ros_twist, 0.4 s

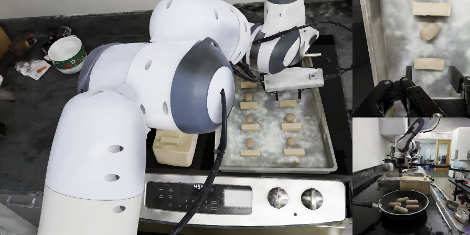R 661 -294 40, 1 -10 -99, -5 99 -10, 57. Camera -4 -208 872, 56 22 -80, 14 -98 -17

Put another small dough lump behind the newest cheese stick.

twist: {linear: {x: -0.007, y: 0.209, z: 0.128}, angular: {x: 0.03, y: 0.02, z: 0.21}}
gripper: {position: 0.033}
